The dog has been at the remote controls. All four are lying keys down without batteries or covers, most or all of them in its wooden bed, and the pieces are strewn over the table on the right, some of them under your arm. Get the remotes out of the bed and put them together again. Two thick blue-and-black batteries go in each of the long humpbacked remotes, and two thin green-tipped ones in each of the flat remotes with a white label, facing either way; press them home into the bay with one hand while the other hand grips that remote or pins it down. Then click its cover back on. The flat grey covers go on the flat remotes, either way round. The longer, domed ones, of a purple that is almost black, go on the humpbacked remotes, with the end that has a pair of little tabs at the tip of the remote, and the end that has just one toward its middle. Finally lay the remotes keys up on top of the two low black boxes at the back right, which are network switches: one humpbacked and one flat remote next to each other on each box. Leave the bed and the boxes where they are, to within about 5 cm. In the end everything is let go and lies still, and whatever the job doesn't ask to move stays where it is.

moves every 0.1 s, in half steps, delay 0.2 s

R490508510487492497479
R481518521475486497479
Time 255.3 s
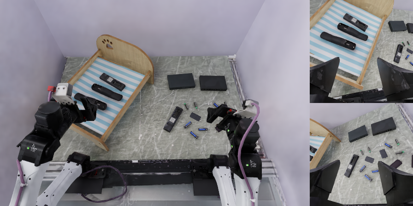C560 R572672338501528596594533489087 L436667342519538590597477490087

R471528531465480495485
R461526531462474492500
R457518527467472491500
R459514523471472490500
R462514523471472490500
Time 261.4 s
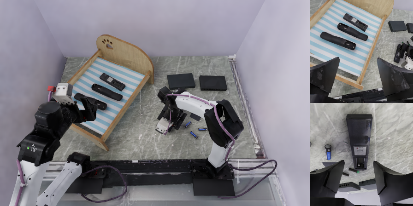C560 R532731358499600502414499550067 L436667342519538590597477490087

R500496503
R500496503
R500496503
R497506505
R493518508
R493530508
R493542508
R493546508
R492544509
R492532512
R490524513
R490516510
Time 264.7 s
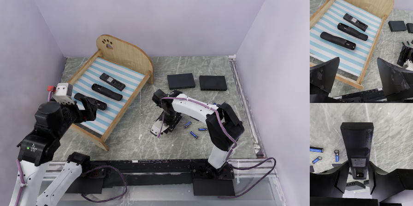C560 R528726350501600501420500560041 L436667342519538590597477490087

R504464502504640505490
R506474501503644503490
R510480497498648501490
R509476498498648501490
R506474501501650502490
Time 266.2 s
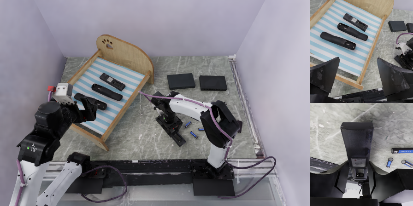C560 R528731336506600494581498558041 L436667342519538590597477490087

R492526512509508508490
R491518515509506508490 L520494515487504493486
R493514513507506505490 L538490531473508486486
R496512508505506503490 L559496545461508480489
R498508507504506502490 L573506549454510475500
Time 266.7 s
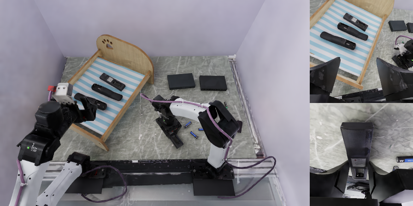C560 R527737336502600498584499554041 L436667343519540589597476490078

R499502506504506502490 L580522539452508475500
R499500506504504502490 L583524526453508474500
R499500506 L586522521454504475500
R499500506 L586524518454502475500
R499500506 L566514509467500481500
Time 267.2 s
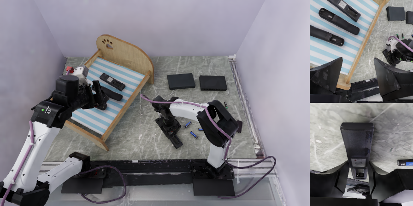C560 R527739337502600499584499554041 L448672353527563572594465495073

R499496506504504502532 L565516504466498484500
R499492506504504502532 L567516503466496484500
R499492506503504503531 L562510504470498485500
R501458504 L565524504467496488500
R501428504 L566528499466496489500
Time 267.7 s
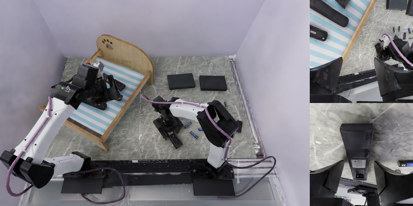C560 R527739337501600499585499553070 L461679358532577555591459505073

R501408504 L568520499467496491500
R500404536504504502465 L571524499465494492500
R507412563505508503465 L569530496464492493500
R516428580504508502474 L569532493464492493500
R531448586500508500500 L571536489463490496500
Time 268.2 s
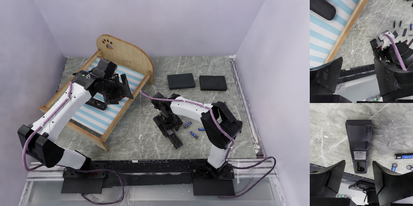C560 R526733338501600500585500553063 L471686360533585541590458514073

R535466582497504497500 L574538487463490499500
R538474580496502495500 L574540484463490499500
R528476554 L553524483473492499500
R531476557499498498500 L550526483472490500500
R536478561500498500500 L553528480471488503500
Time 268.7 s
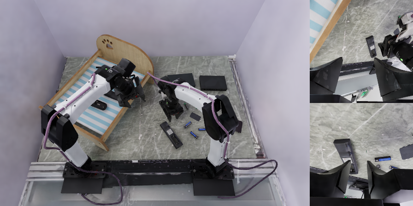C560 R530726356499600503590500544037 L486697360531593522589464527073

R544480577500500500500 L569536480467488504500
R536480561 L554532477471492503500
R541484557500500500500 L550536473469490507500
R542486556500500500500 L550534473469488507500
R544486565502500499500 L560536475471488508500
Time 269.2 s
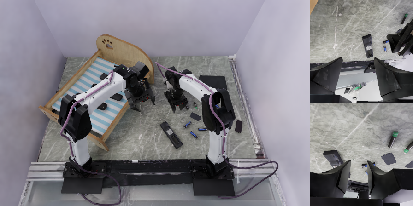C560 R536727369499600504592500540037 L496706359527596510589471536073

R538486554 L550534470472490507500
R539490545 L538532467473490509500
R535490534500498500500 L527520470478490508500
R530490535 L530514476479492506500
R528490531 L527514476481492505500
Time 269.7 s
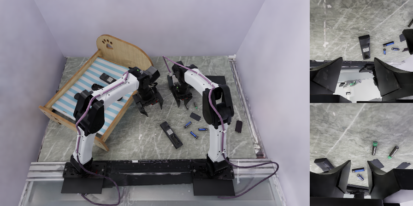C560 R543728378499600504593499537037 L505714358523597499588480543073

R524486530 L521514472482494507500
R521484526503498500500 L514512473482494507500
R518484522 L514506476484496505500
R515484522 L515504477485496504500
R516486523 L514506476485496504500
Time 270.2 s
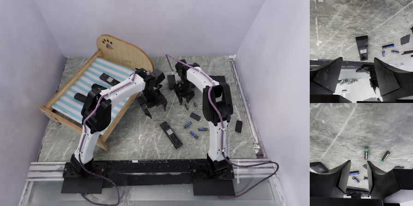C560 R546730382499600504593499537037 L509718357521598494587484547073

R517484525 L511506473485496507500
R516484520 L508502475487496506500
R513480516 L505498478488498504500
R507478512 L501494479490498503500
R504478512 L499492480490498503500
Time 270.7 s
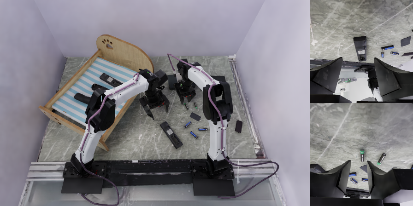C560 R549731384500600504593499536037 L512720357520598492587487548073

R504478512 L499492480490498503500
R504478512 L499492480490498503500
R505482506 L499494483491498502500
R507490499 L499498486494500502500
R505496493 L498500491
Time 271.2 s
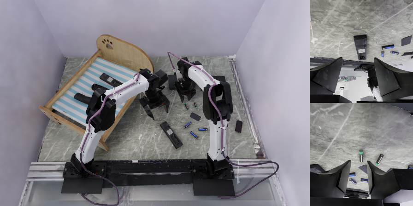C560 R549730386499600506593499537037 L512720356519598490586488549073

R502498496 L499502496
hold
hold
R497498503
hold
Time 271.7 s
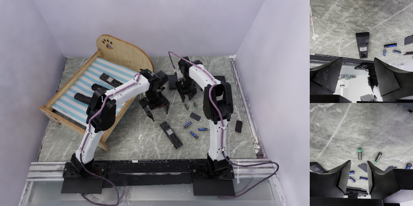C560 R550729386499600504593499538037 L512720354518597487586491550073

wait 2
R498508501 L517524496495498504500
R498516501 L534550491489496509500
R498524501 L547572485483494511500
R500530500 L533558484485494510500
R500536497 L513528484489494506500
R501542494 L499514496496494501500
R501548489 L497520503
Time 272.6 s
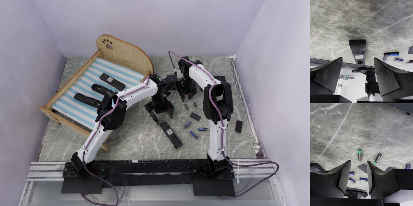C560 R549729386499600506593499538037 L518730352514597481586497551073

R501548489 L497534503
R502548490 L495544504
R501540492 L499530506
R501538492 L501526507
R500538490 L499528506
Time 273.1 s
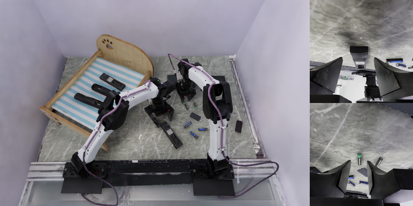C560 R549733387499600506593499538037 L518735351512597479585500552073

R502540490 L495532504
R501540489 L493534501
R503542487 L493532501
R502542486 L493528501
R503536487 L494520502
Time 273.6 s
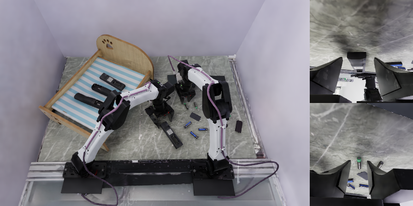C560 R549736387499600506593499538037 L519739351514597481585498552073

R501532489 L493522501
R501526489 L493524501
R503524487 L492526499
R503524487 L492524499
R503524487 L492522499
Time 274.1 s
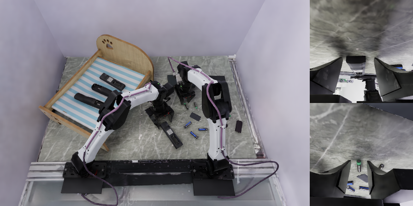C560 R549738387499600507593499538037 L519741352515597481585497552073

R503520487 L489522499
R501514492 L489524499
R501512494 L489524499
R501512494 L490522498
R501512494 L490522498
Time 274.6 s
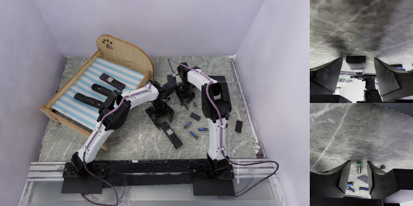C560 R550739386499600505593499538037 L519741351516597480585497552072

R501512494 L490522498502502506500
R501512494 L490522498502502506500
R501512494 L490522498502502506500
R502512493 L490522498502502506500
R502512493 L490522498502502506500
R502512493 L490522498501502507500
R501512494 L490522498502502506500
R500504497 L490504498502502506500
R498498501 L490488498502502506500
R499492506 L488490492502502506500
R499488508 L484492487502502506500
R498494510 L484492487502502506500
R496500508 L486492488502502506500
R496504508 L488492492504502505500
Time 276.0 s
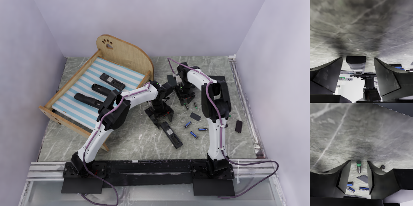C560 R550740386499600505593499538037 L519741351517596479584497554072

R496508508 L489492493504502505500
R498508507500500500463 L489492493504502505500
R496508508501500502463 L491492495504502505500
R498508507501500502476 L491492495504502505500
R498508507500500503491 L493492495504504505500
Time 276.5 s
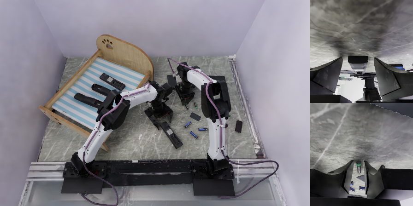C560 R550740386500600504593499538017 L518741351517596479584498554072

R495508507500500503491 L495492497504504505500
R495508507500500503491 L495492497
R494478505 L494492499
R495448507 L496492501
R495426507 L498492501
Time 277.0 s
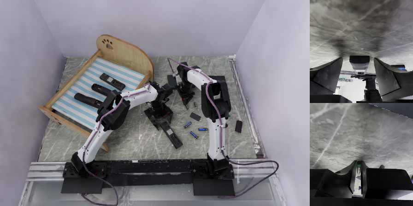C560 R550740386500600504592498538010 L518741350514597480585499553072

R513424484506498501491 L498492501500500500460
R533432455507498499491 L498492501499500498460
R549438433510496500491 L498492501499500498460
R553434432518496501491 L500492503500500497460
R549436443525494503491 L501492502500500497460
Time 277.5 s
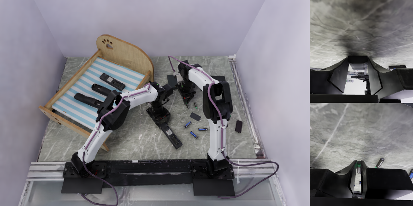C560 R551734382499600502592500539010 L517741350513597480585500553041

R541446449527494501491 L501492502500500497460
R530454445528492503491 L501492502
R522460441528492503491 L501492502
R518462439528492503491 L503494503
R495462443531492506491 L503494503
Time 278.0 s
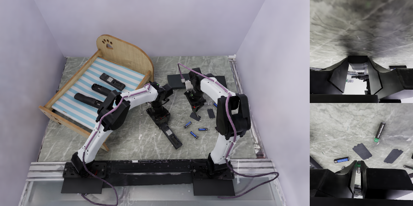C560 R560727366498600510591498540010 L517741349513597480585500553041

R475466446530492509491 L503494503
R461472449529492510491 L504494502
R438478455527494511491 L504496502
R426482462526498513491 L504498502
R420484467524500514491 L504500502
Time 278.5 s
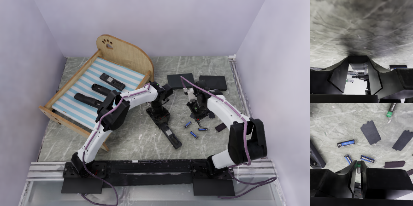C560 R560723352495598521589495544009 L517741349513597480585500553041

R419488470521504514491 L504500502
R419488473521506514491 L504500502
R422490476521508514491 L504500502
R428494478518510513491 L504500502
R439494482518512513491 L504500502
